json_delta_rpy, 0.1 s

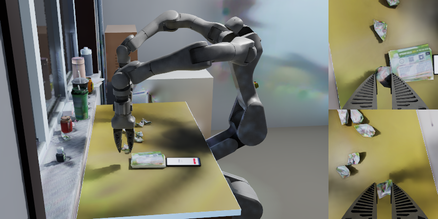R 563 -265 81, 2 5 -100, 97 -25 0, 38. L 561 289 79, -1 -5 -100, -99 12 0, 38. Camera 531 1788 811, -9 -93 -34, -100 10 0

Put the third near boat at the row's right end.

{"right": {"position": {"x": 6.2, "y": -12.0, "z": 0.0}, "rotation": {"roll": 0.1, "pitch": 0.1, "yaw": 0.8}}, "left": {"position": {"x": 4.9, "y": 9.6, "z": -1.9}, "rotation": {"roll": -0.2, "pitch": 0.3, "yaw": 0.8}, "grip": 0.31}}
